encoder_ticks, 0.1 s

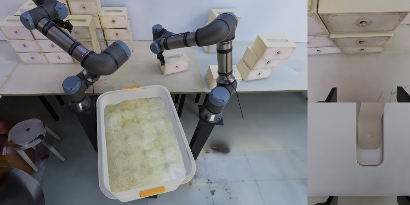R joints -33 -112 -99 -64 84 125, 445 -84 83, 4 -13 -99, -92 -38 1, 87. L joints -25 -45 -111 -102 70 58, 295 570 395, 39 3 -92, 8 -100 0, 88. Camera -777 -98 1057, 63 3 -78, 8 -100 2
1677,779,916,1324,3001,3465,87,1765,1534,780,893,2842,2710,88

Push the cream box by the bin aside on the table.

1655,789,900,1336,2996,3453,88,1843,1559,776,838,2845,2788,88
